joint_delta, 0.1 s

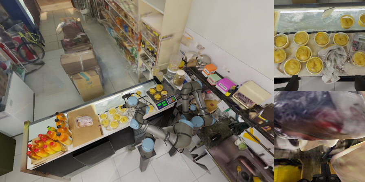R joints -100 -156 -150 67 59 -31, 313 -635 -111, 38 -59 -72, 7 -75 65, 0. L joints -46 -54 -111 -85 73 40, 373 364 425, 48 1 -88, 1 -100 -1, 88. Camera -321 567 1529, 58 -26 -77, -41 -91 0

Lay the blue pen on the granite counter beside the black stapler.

R494508503490507525516
